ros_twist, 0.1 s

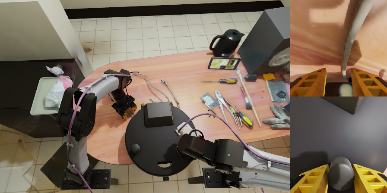R 122 -111 115, 39 27 -88, 58 -81 1, 33. L 296 130 21, -32 -25 -92, 65 -76 -2, 35. Camera -26 36 830, 46 1 -89, -1 -100 -2

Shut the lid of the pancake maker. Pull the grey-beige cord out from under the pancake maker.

right_twist: {linear: {x: 0.000, y: 0.000, z: 0.000}, angular: {x: 0.00, y: 0.00, z: 0.00}}
right_gripper: {position: 0.018}
left_twist: {linear: {x: 0.000, y: 0.005, z: 0.001}, angular: {x: 0.00, y: 0.00, z: 0.00}}
left_gripper: {position: 0.035}
